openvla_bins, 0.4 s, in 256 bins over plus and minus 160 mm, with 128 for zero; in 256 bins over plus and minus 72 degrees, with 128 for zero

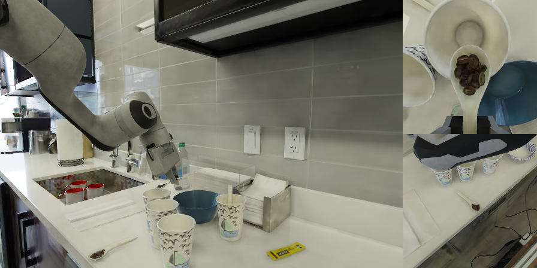R -84 140 719, 43 90 2, 11 -7 99, 12. Camera 367, 0 -100 -9

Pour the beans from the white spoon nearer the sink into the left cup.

118 124 129 125 131 93 28
